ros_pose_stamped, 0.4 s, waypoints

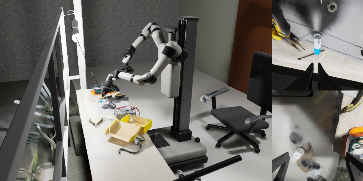R 242 -349 139, -1 2 -100, 100 -1 -1, 89. L 494 -182 59, 41 -15 -90, 1 99 -16, 7. Camera 939 1749 816, -33 -88 -34, -93 36 0
right_pose: {position: {x: 0.2422, y: -0.3494, z: 0.1394}, orientation: {x: -0.710, y: -0.704, z: -0.001, w: 0.011}}
right_gripper: {position: 0.0889}
left_pose: {position: {x: 0.4943, y: -0.1823, z: 0.0590}, orientation: {x: -0.014, y: 0.974, z: -0.081, w: 0.209}}
left_gripper: {position: 0.0067}

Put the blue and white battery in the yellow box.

right_pose: {position: {x: 0.2421, y: -0.3494, z: 0.1395}, orientation: {x: -0.708, y: -0.707, z: 0.000, w: 0.009}}
left_pose: {position: {x: 0.4904, y: -0.1831, z: 0.0374}, orientation: {x: -0.010, y: 0.980, z: -0.039, w: 0.194}}
left_gripper: {position: 0.0286}
